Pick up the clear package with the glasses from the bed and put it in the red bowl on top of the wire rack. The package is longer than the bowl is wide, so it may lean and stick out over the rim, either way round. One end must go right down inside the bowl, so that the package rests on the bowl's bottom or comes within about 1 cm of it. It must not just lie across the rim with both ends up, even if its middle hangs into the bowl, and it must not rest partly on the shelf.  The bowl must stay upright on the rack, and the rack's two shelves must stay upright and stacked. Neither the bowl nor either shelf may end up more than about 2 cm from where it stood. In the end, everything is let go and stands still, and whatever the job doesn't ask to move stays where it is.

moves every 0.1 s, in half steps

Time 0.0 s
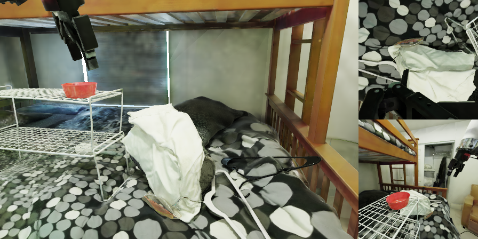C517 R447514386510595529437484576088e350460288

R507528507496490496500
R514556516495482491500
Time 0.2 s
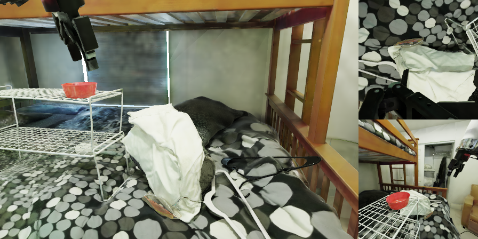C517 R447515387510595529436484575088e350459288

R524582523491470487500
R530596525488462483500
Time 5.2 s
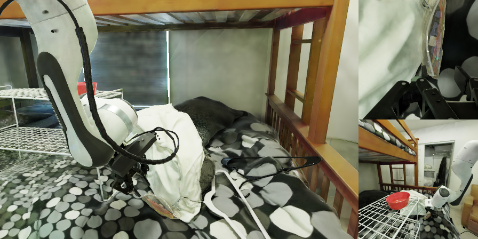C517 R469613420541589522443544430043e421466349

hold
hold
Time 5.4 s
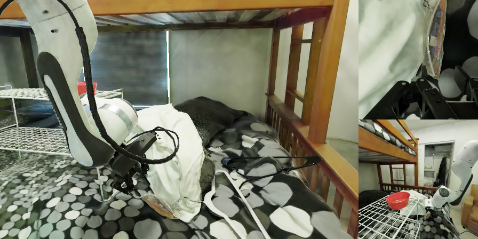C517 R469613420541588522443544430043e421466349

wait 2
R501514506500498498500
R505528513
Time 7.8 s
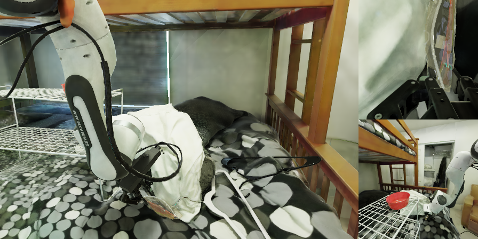C517 R473626424543587525446547430025e430476354

R498502496500500500475
R498502496500500500475
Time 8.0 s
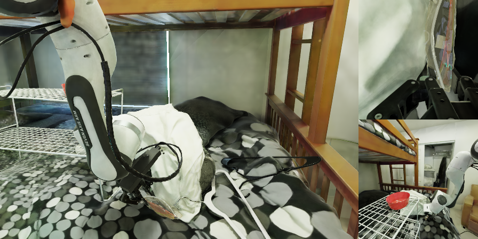C517 R473626424543587525446547430025e430476354

R498502496
R498502496
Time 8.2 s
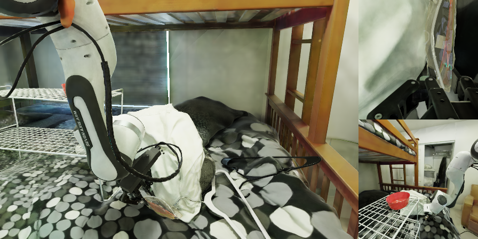C517 R473626424543587525446547430025e430476354

hold
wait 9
R494490485
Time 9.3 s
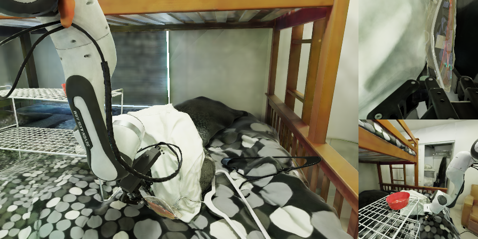C517 R473626424543587525446547430025e430476354

R487480474
R474460457
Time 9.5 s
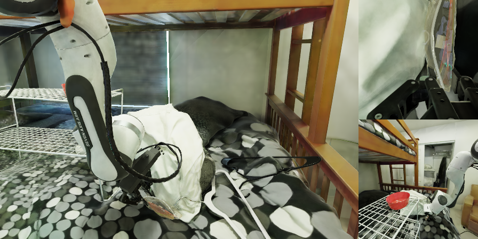C517 R472626423543587525446547430025e430476354

R466442442
R463408434
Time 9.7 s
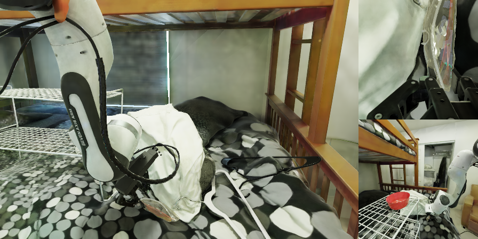C517 R470625419543587524445546430025e429473352

R463378434
R468342442
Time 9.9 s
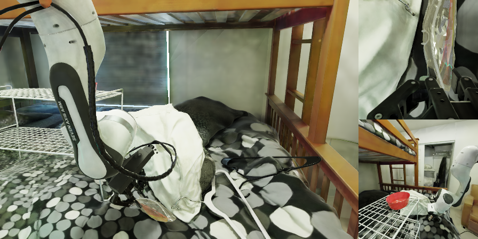C517 R468619414542587524445546430025e425468348

R478364461
R484350464
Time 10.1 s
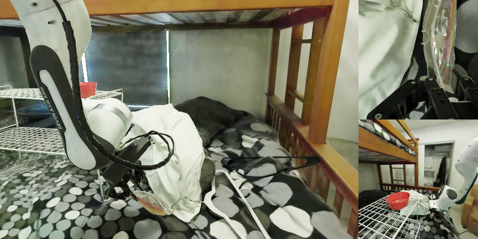C517 R467611411543587524444546431025e419462344

R484342462
R482328460
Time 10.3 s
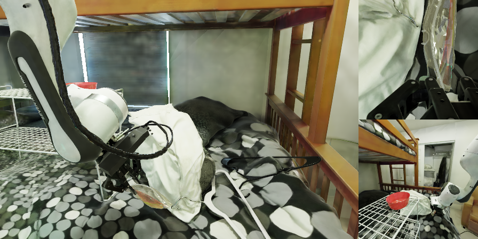C517 R466603408542588523444545431025e412458339

R485358472
R480348478504496498490
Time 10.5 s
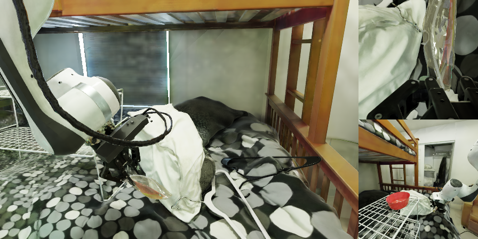C517 R466594405543588522443545431025e405453334

R474340481506498503490
R469320487509500511490e337464350
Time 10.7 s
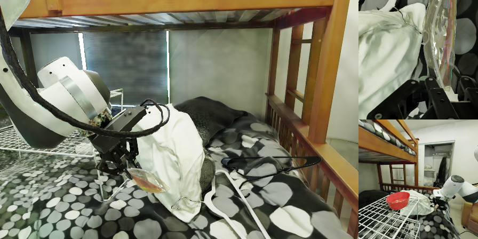C517 R465588404542589520442543431025e398451330

R475342493509498509490e361472365
R471318491513500513490e367484329
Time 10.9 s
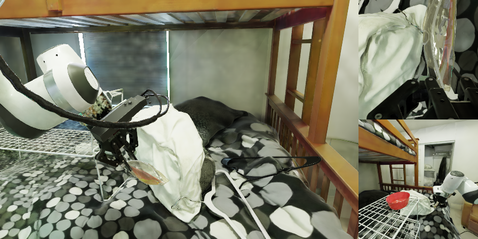C517 R466581404541589520440542432025e392449325

R469346491511498511490e393490346
R458332500514500516490e409502332
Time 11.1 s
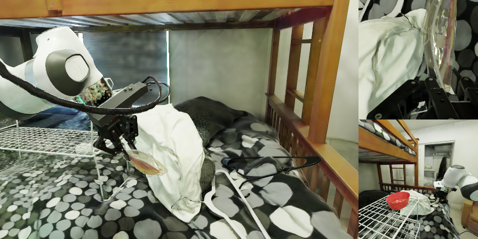C517 R465573403538590519437540434025e385448317

R451320509516502520490
R460358514514498516490
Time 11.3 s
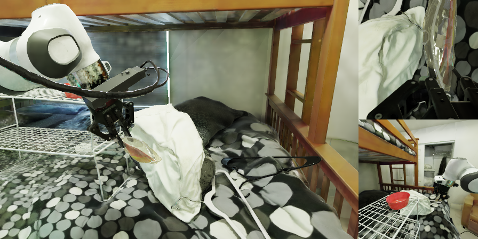C517 R462563402534592519433538436025e380448308

R465354525516500518490
R468350533516504522490
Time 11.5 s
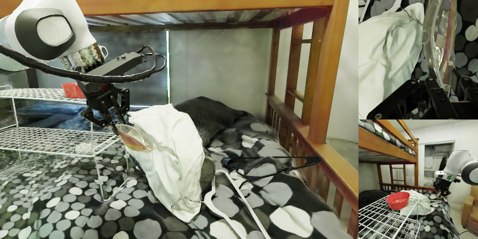C517 R459555402530593520430536438025e378449300

R469334545517506526490
R479362544516502520490
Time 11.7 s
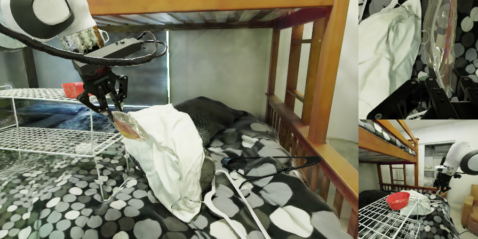C517 R457545404526594521426533441025e377450296

R477356546516502522490
R470356553517504526490
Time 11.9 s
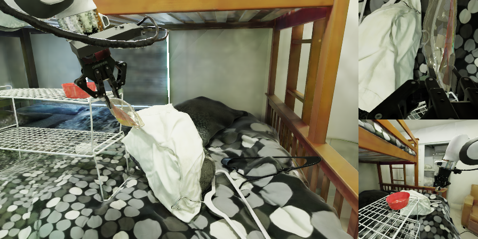C517 R455537406521595522423530444025e377451294

R461342566517508530490
R470370559516504524490
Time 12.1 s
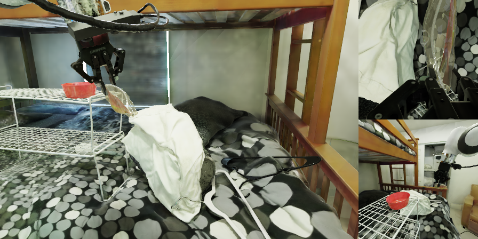C517 R453529409515596523420526447025e377451294

R462374572516506524490
R453378586517508528490
